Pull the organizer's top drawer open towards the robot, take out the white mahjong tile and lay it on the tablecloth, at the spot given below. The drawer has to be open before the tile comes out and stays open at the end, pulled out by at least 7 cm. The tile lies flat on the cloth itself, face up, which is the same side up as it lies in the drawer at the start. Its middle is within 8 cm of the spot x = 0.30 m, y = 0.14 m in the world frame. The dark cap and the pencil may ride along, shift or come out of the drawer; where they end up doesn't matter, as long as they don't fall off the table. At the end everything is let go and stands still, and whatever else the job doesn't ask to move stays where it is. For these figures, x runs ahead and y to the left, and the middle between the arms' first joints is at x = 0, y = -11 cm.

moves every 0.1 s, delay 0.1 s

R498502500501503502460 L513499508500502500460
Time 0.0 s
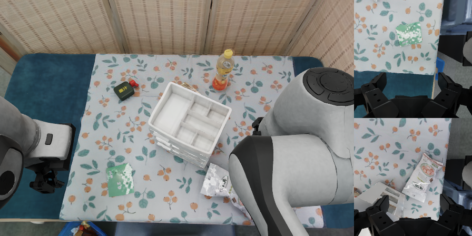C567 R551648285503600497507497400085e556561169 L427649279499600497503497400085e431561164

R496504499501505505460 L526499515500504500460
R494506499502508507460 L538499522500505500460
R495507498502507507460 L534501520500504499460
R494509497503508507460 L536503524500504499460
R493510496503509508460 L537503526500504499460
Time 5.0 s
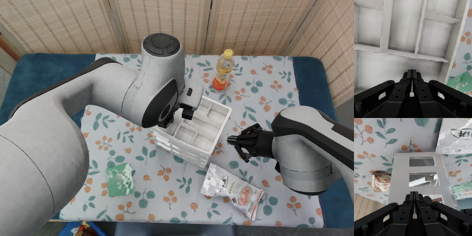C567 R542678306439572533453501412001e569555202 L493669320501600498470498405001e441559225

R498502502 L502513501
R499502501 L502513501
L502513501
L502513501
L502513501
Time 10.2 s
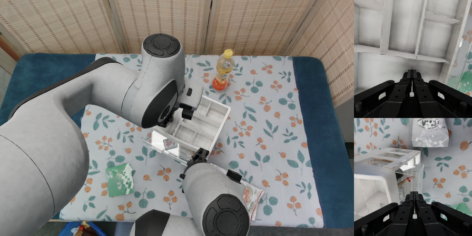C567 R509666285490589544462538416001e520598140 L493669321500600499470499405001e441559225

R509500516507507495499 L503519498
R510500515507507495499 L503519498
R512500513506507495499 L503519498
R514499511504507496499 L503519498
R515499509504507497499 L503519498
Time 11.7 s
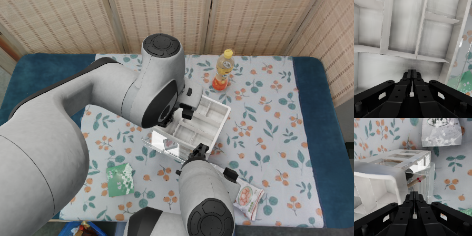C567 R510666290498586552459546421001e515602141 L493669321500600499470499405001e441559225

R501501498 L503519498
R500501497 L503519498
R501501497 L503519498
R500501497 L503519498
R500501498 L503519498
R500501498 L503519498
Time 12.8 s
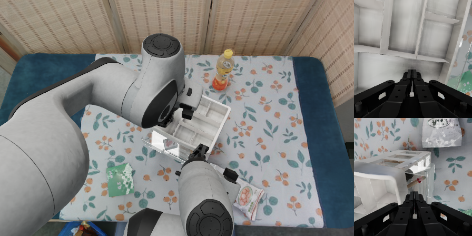C567 R510666289498586551460546421001e515602141 L493669321500600499470499405001e441559225

L503519498
L503519498
R502506507 L503519498
R503512514 L503519498
R503521514 L503519498
R502527513 L503519498
R498523510 L503519498
R494515506 L503519498
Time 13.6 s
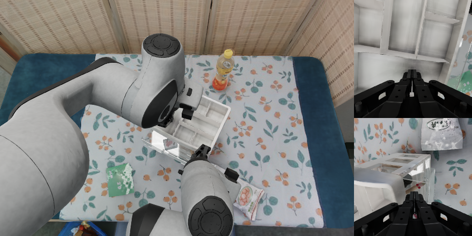C567 R512671290500586550458546421001e513601143 L493669321500600499470499405001e441559225

R490507501501497501499 L503519498
R487502497502497502499 L503519498
R483502490500497503499 L503519498
R481502484498498505499 L503519498
R482502479496498507499 L503519498
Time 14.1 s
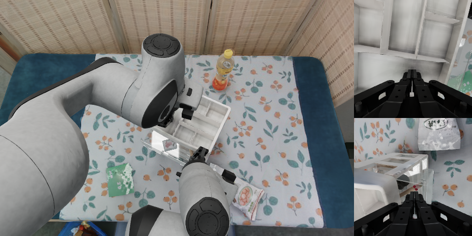C567 R510673289499587550459545421001e514599143 L493669321500600499470499405001e441559225

R483501476494499507499 L503519498
R485501475494499507499e522506483 L503519498
R486501476494499506499e521509483 L503519498
R487500476494499506499 L503519498
R488499477494499505499 L503519498
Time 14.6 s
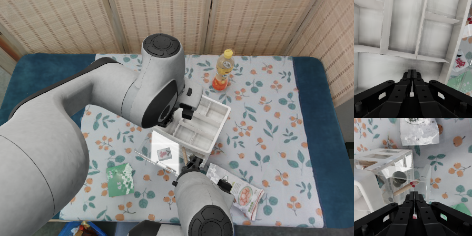C567 R505673280491590544457536417001e522599138 L493669321500600499470499405001e441559225

R488499477494499505499 L503519498
R488498477494499505499 L503519498
R493496486496500504499 L503519498
R497493494498500503499 L503519498
R501477498 L502498497
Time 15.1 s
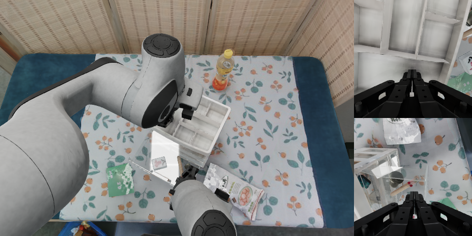C567 R501673273485592537456527414001e529601134 L493669321500600499470500405001e441559224

R504460500e500518492 L502477496
R513457505499500501499e491511498 L501462495
R520460511498500502499 L500449494
R526469515496500502499 L500447492
R534479520494499502499 L499460489499505499499
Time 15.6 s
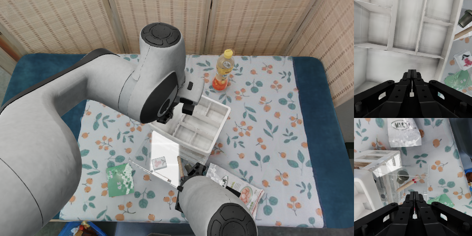C567 R505663273484593533455523414001e529602134 L493660321500600500471500404001e440557221

R539485523492498503499 L498475487498510499499
R542490525490498503499 L497487485497514498499
R529493521492497503499 L498496488496511499499
R528494522491497504499 L497500488496513499499
R529494523491496504499e479451557 L495502487496515499499
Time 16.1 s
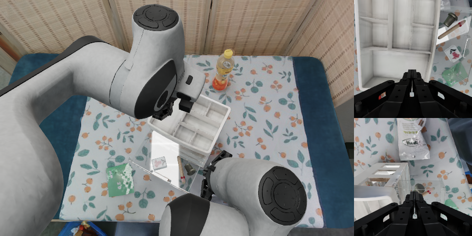C567 R521659278483595525453515413001e520594143 L493650318501600500461500408001e439556215

R535493525490496505499e483447565 L494501486496517498499
R527493523492496504499 L494501488497513498499
R529493525492496505499 L493501486497513498499
R532493526492496505499 L492501485497514498499
R537492527491496506499 L492502483497517498499
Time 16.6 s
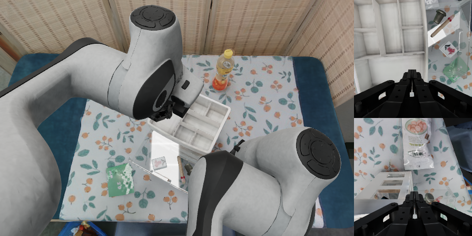C567 R532658282481597515453504412001e514582158 L492651316502600497446498416001e439556215

R529493524493496505499 L492501485498513499499
R531493526492496506499 L492502485497513499499
R534493527492496506499 L492502484497515498499
R540492529491496506499 L492502483497517498499
R531493526493497506499 L493502485497513498499
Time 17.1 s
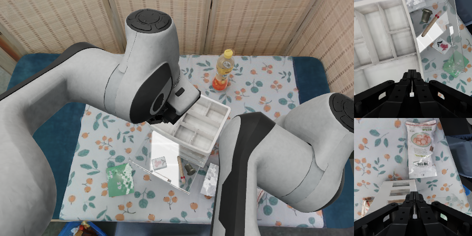C567 R545657287479598504453494412001e515570175 L491651313502600494432497427001e438555213

R520495522496497506499 L492502483497516498499
R508496517499496506499 L492502480496520498499
R503496513500496504499 L491502478496524497499
R502495510501496502499 L490503476496526497499
R503495509502497502499 L490503475496527497499
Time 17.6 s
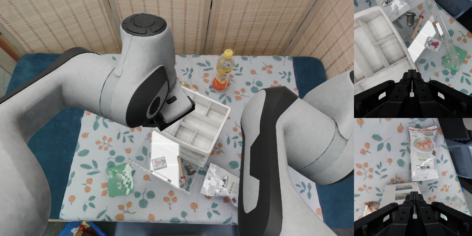C567 R550657291475597498453487413001e520563186 L489652309502599490417497444001e438555210

R503496508502497502499 L490503475496528497499
R503498506 L492503476496528497499
R501500504 L493503477496528497499
R500501502 L493503479495529497499
R498501501 L494504481495529497499
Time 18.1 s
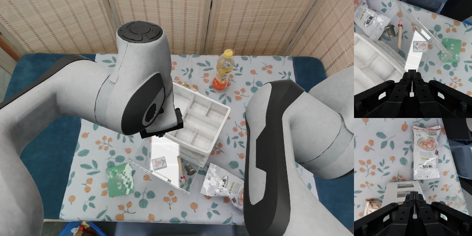C567 R551655293474597499456487411001e521562188 L486652302501599486403497476001e437554207

R498500500 L495509483496521497499
R498500500 L495513486497513498499
R498500500 L496515487498507498499
R498500500 L497514489499504498499
R498500500 L498513491500503498499
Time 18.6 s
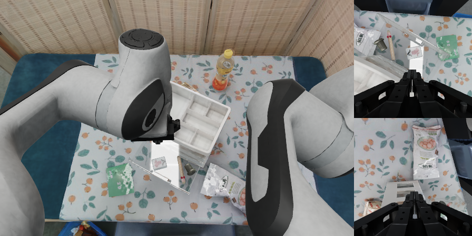C567 R551656294474596499457487411001e522562188 L485655298499598482400498496001e437554207

R498500500 L499512493500503498499
R498500500 L499512494501502498499
L499512494501502498499
L500510495
L500507496
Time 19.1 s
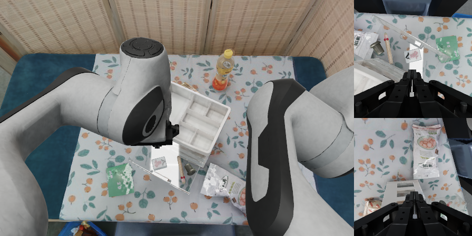C567 R551656294473596499456487411001e522562188 L484659297498598481400498498001e437554207

L500504497
L501503498
L500502497
L500501498
hold
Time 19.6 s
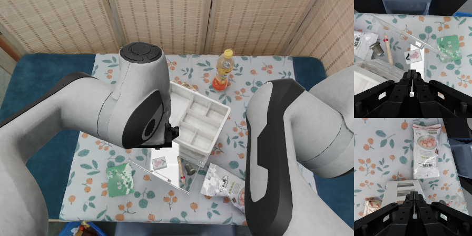C567 R551656294473596499457487411001e522562188 L484660296499598482400499499001e437554206

hold
hold
hold
hold
hold
hold
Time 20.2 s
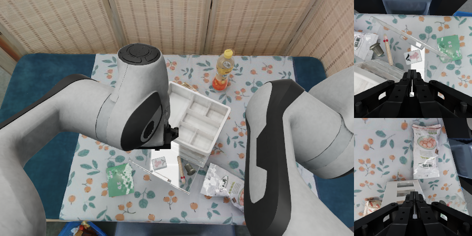C567 R551656294474596499456487411001e521562188 L484660296500598482400500499001e436554205

hold
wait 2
L500508496499499500540
L499515492500498500540
L499521489500497500540
L498524486500496500540
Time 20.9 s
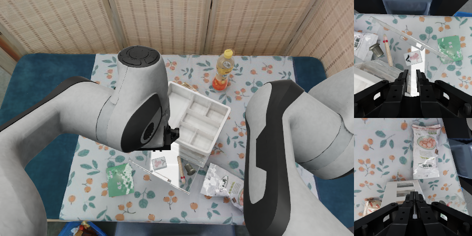C567 R551656293474596499456487411001e521562188 L484662295500598482400500499019e436554205

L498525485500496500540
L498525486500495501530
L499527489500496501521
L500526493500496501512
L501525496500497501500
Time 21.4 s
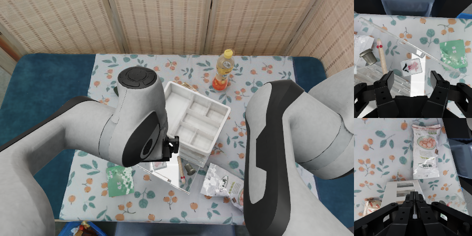C567 R551656293474596499456487411001e521562188 L483671290501598481400501497062e437554206

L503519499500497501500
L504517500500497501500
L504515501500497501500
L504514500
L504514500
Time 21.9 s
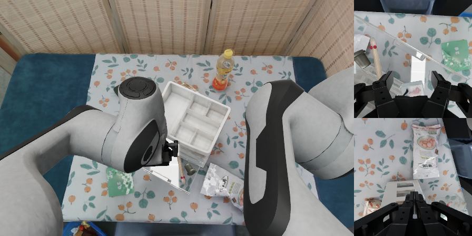C567 R551656293474596499456487411001e521562188 L483677290502598482400501496063e437554208

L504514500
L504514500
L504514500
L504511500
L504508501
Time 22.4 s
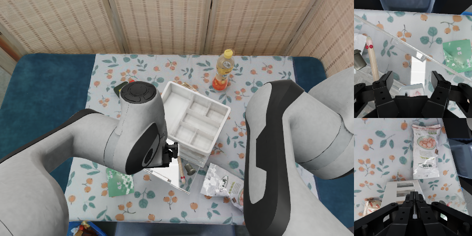C567 R551656293474596499456487411001e521562188 L482681290502598482400501496063e438555210

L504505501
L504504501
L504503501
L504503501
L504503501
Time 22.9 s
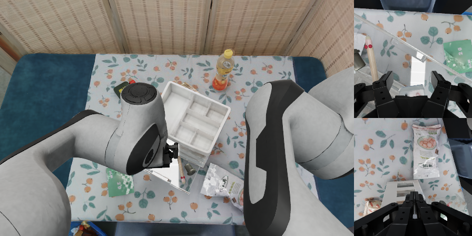C567 R551656294474597499456488411001e521562188 L483682289502598482400501495063e438555210

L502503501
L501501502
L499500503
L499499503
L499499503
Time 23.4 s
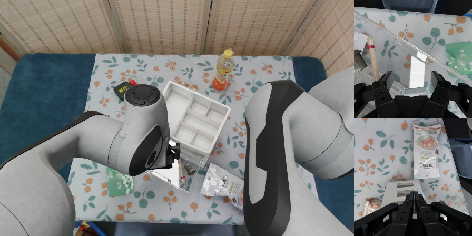C567 R551656294474597499456488411001e521562188 L484683289502598481400500493063e438555211

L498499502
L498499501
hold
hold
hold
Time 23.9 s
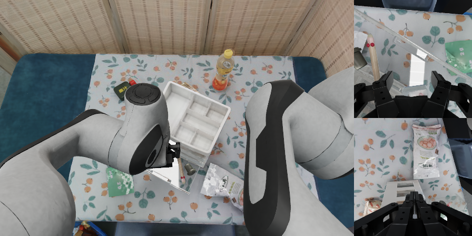C567 R551656294474597499456488411001e521562188 L484683290501598482400500493063e438555211

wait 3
L499499503508500501500
L499498506516499501500
L499497509523498501500
L497496506526497501500
L494495504525497501500
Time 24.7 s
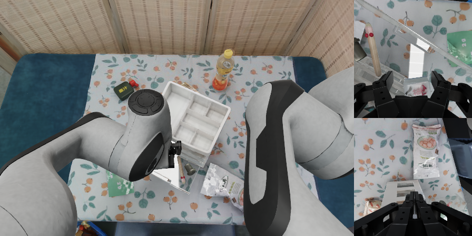C567 R551656294474596499456487411001e521562188 L485683294499600495400499493063e438555210

L492495503523497500500
L491495502519497500500
L491497503518497500500
L492498504518498500500
L493498504516498499500
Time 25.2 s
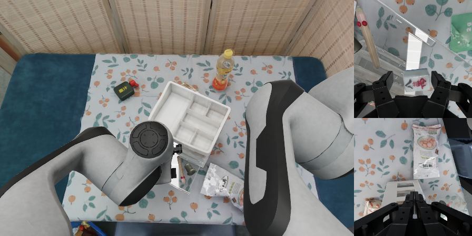C567 R551656294474596499456487411001e521562188 L484683298496598520401498490063e438554204

L494498500511498499500
L494498498506498499500
L495497497504499499500
L496496497503499499500
L496497497503500498500
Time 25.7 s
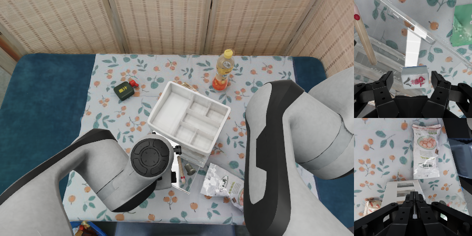C567 R551656294474596499456487411001e521562188 L483683299495596529401498489063e439554202

L496497496503500498500
L495498496
L496498497
L498498499
hold
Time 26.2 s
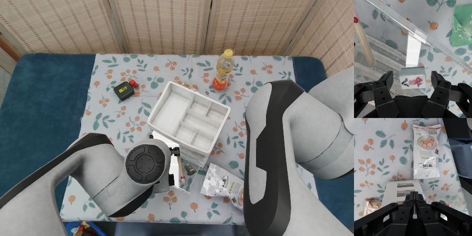C567 R551656294474596499456487411001e521562188 L482682298496595531401500489063e439554200

hold
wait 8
L501502500
L501501500
L502501500
hold
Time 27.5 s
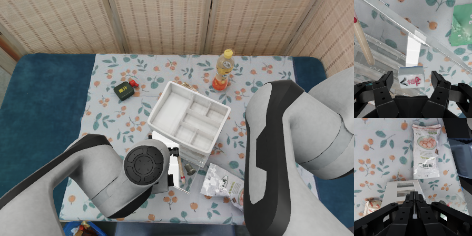C567 R551656294474596499456487411001e521562188 L482682298496595532401500488063e438554199

hold
hold
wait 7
L499500500500499501460
L499500500500499501460
L499500500500499501460
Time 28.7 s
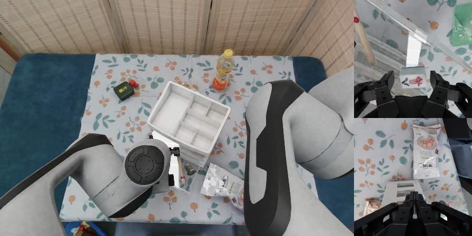C567 R551656294474596499456487411001e521562188 L482682298497595532401500489055e438554200

L499500500500500501460
L499500500500500501460
L499500500500500501460
L499500500500500501460
hold
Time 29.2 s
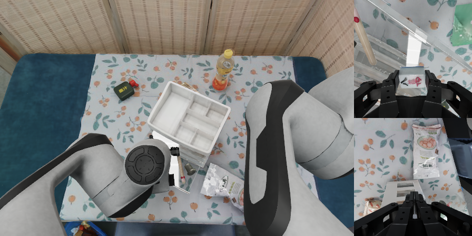C567 R551656294474596499456487411001e521562188 L483682298497595532401500489042e438554200

hold
hold
hold
L498482497
L497464495
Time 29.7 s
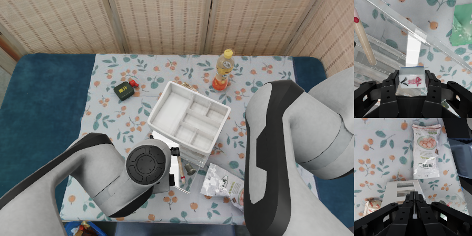C567 R551656294474596499456487411001e521562188 L482682298496595532401500488042e438554199

L495447491
L492434488
L478444484502496499490
L465459480502491499490
L464477480501490498490
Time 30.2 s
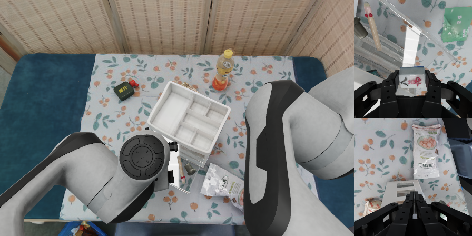C567 R551656294474596499456487411001e521562188 L480667297493595531401498483042e434555186

L459491478500488498490
L456498477500486498490
L453501478501484498490
L451503479502483497490
L450504479502482497490
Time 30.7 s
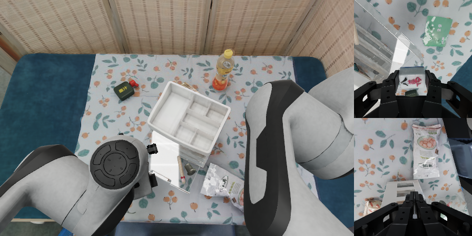C567 R551656294474596499456487411001e521562188 L465664291487595528406497467042e431557173

L452505479502483497490
L454510479502482497490
L456515479502481497490
L461516481502482498490
L464522483502482498490
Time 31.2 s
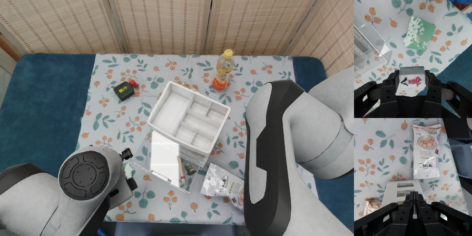C567 R551656294474596499456487411001e521562188 L449667285481595525416497447042e432561165

L466527485502481498490
L471527488503483498490
L473532490503484498490
L474536491503484499490
L476539492503484499490e447484544
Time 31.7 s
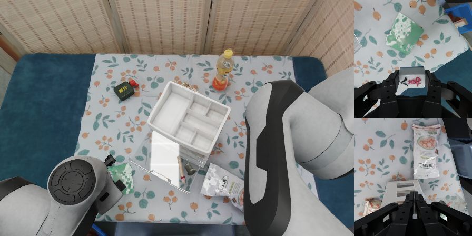C567 R551656294474596499456487411001e521562188 L437676279475595520430497428042e434561165

L478543492503484497490e441483554
L483548491502483495490e451483559
L486550490501482494490e474485560
L488553488500481494490
L489552490500481495490
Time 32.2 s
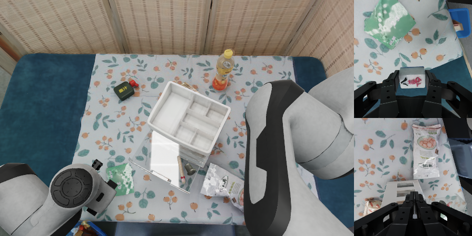C567 R551656294474596499456487411001e521562188 L425689276469594517447498415042e423556179

L495540493500486496490
L497539496499491496490
L500536500500496496490
L501535502500499496490
L503528501499500496490
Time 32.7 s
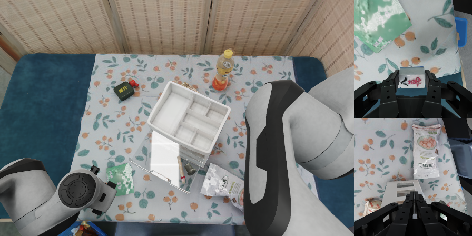C567 R551656294474596499456487411001e521562188 L420702273468594513460499408042e426554197

L505526501499500496490
L507522502500500496490
L508520503500500496490
L509518502500500496490
L508517502499500496490
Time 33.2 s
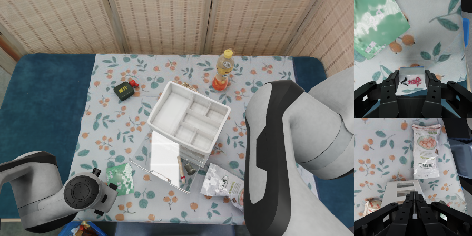C567 R551656294474596499456487411001e521562188 L419710273468594513460499408042e427555211

L508515501499500496490
L508514501499500496490
L508514500500500496490
L508512500500500496490
L508509500500500496490
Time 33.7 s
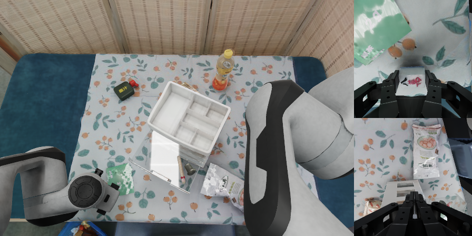C567 R551656294474596499456487411001e521562188 L420714273467594513460499408042e427556218

L508506500499500496490
L508503500500500496490
L508502500500500496490
L508501499500500496490
L506501499500500497490
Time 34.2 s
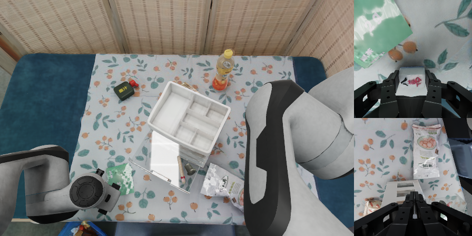C567 R551656294474596499456487411001e521562188 L420716274469594513460499408042e427557221

L503501499
L502501499
hold
hold
hold
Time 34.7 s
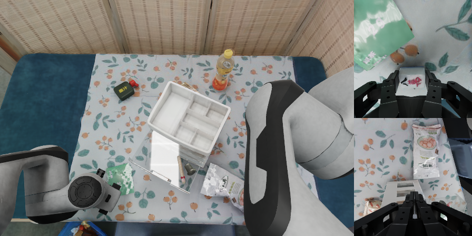C567 R551656294474596499456487411001e521562188 L421716274471595513460500408042e427557222

L500500499500500500530
L500500499500500500530
L500500499500500500530
L500500499500500500522
L500500499500500500512
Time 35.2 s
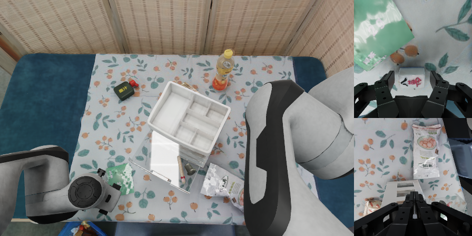C567 R551656294474596499456487411001e521562188 L422716274471595513460500408064e427557222

hold
hold
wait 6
L500480500
L500460500
L499440500
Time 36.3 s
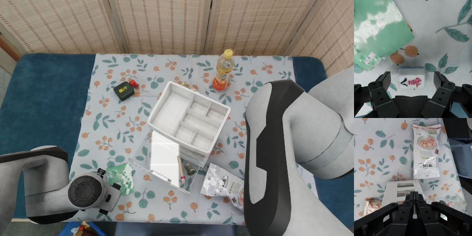C567 R551656294474596499456487411001e521562188 L422715274471595512461500408071e427557218

L497426498
L498419493502503502500
L502419489501503500500
L508442486500503498500e458521398
L510466485500504496500e472518433
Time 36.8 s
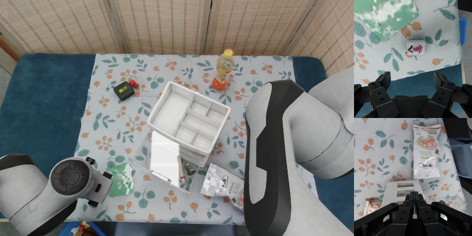C567 R551656294474596499456487411001e521562188 L419692277467594512464499407071e422555188

L508487484499504497500
L506499484497503498500
L504503487496502498500
L504502490496502499500
L503500493497502499500
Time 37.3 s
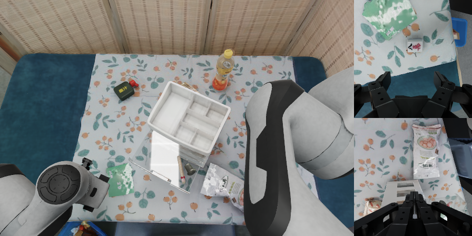C567 R551656294474596499456487411001e521562188 L421686275470594514462502408071e417558174

L503499496
L502498498
hold
hold
hold
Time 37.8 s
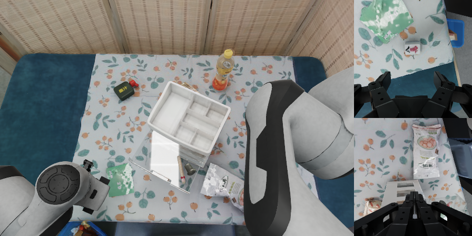C567 R551656294474596499456487411001e521562188 L422686273471595513460500408071e416559173

hold
hold
hold
hold
hold
